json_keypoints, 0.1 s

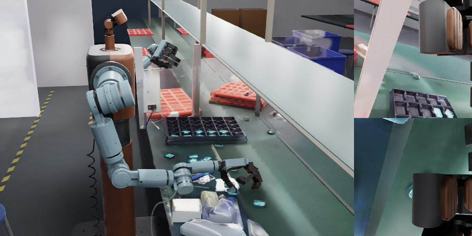R 511 -381 27, 10 -44 -89, -93 26 -24, 61, tips -68 -64 113, -85 -135 118, -65 -152 116, -14 -82 62, 5 -92 53. L 344 493 348, 78 0 -63, 34 -84 42, 59, tips -74 72 109, -83 142 115, -60 153 113, -12 83 61, 8 92 53. Camera 40 -1768 853, 13 93 -34, 99 -14 0
{"right": {"points": [499.2, -328.1, 134.2, 549.5, -391.4, 36.6, 473.4, -369.9, 17.3], "thumb": [-68.2, -64.2, 113.2], "index": [-85.2, -134.7, 118.2], "middle": [-64.5, -151.8, 116.0], "ring": [-14.1, -81.5, 61.8], "little": [5.5, -92.0, 53.1]}, "left": {"points": [250.9, 492.8, 422.9, 357.9, 459.8, 364.5, 331.0, 526.1, 331.0], "thumb": [-74.1, 72.3, 109.1], "index": [-83.3, 141.7, 115.3], "middle": [-59.7, 152.6, 113.4], "ring": [-12.2, 82.5, 60.9], "little": [8.3, 91.6, 52.9]}}

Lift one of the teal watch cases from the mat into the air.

{"right": {"points": [497.6, -329.1, 155.3, 547.5, -392.7, 58.0, 473.3, -371.3, 38.6], "thumb": [-72.5, -67.6, 112.2], "index": [-85.2, -134.8, 118.2], "middle": [-64.6, -151.9, 116.0], "ring": [-14.1, -81.5, 61.7], "little": [5.5, -91.9, 52.8]}, "left": {"points": [250.9, 492.8, 422.9, 358.2, 459.2, 364.8, 330.7, 526.6, 330.7], "thumb": [-74.0, 72.5, 109.0], "index": [-83.1, 141.3, 115.3], "middle": [-59.5, 152.2, 113.4]}}
